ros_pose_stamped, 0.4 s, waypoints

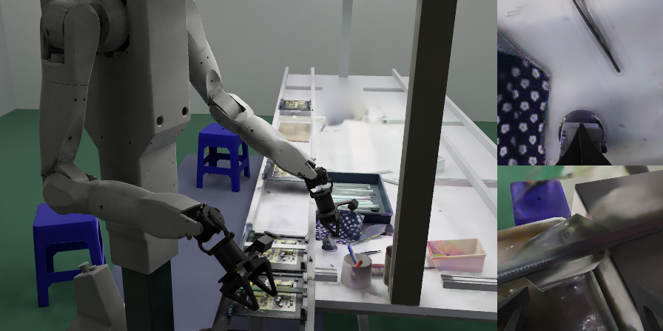R 592 -305 222, 77 -9 -64, 1 -99 15, 89. L 512 374 58, 35 8 -93, 22 -98 0, 0. Base. Head 23 57. Camera 1079 -1247 921, -46 82 -34, 87 49 0
right_pose: {position: {x: 0.5923, y: -0.3054, z: 0.2217}, orientation: {x: 0.904, y: 0.034, z: 0.422, w: 0.067}}
right_gripper: {position: 0.0894}
left_pose: {position: {x: 0.5125, y: 0.3741, z: 0.0578}, orientation: {x: -0.977, y: -0.107, z: -0.182, w: 0.020}}
left_gripper: {position: 0.0000}
base: {forward: 0.0000, left: 0.0000, turn_left: 0.000}
head: {pan: 0.396, tilt: 1.001}

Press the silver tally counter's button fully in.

right_pose: {position: {x: 0.5925, y: -0.3054, z: 0.2219}, orientation: {x: 0.904, y: 0.034, z: 0.422, w: 0.067}}
left_pose: {position: {x: 0.5139, y: 0.3764, z: 0.0572}, orientation: {x: -0.976, y: -0.108, z: -0.188, w: 0.030}}
base: {forward: -0.0001, left: 0.0001, turn_left: 0.000}
